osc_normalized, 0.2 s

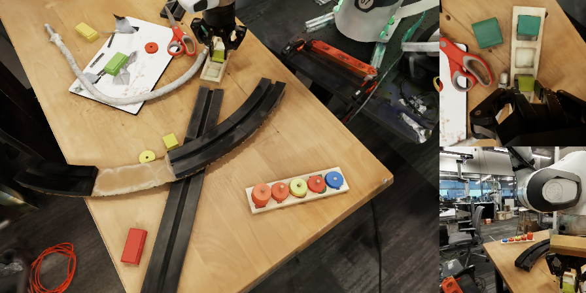R 384 -194 30, -1 0 -100, -51 86 1, 31. Camera 781 219 606, -31 -33 -89, -71 70 -1

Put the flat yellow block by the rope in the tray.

[0.001, -0.002, 0.001, 0.000, 0.000, 0.000, 0.99]
